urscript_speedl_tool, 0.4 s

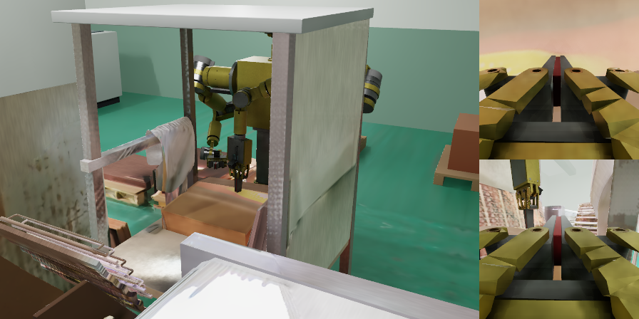R -103 725 1903, 0 -21 -98, -100 0 0, 0. L -6 730 1679, -3 100 -3, -72 0 69, 0. Camera 863, 0 34 94, 100 0 0

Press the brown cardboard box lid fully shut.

speedl(in_tool([0.000, 0.000, 0.000, 0.00, 0.00, 0.00]), a=5) # right
rq_move(255) # right
speedl(in_tool([-0.005, 0.006, 0.024, 0.00, 0.01, -0.01]), a=5) # left
rq_move(255) # left
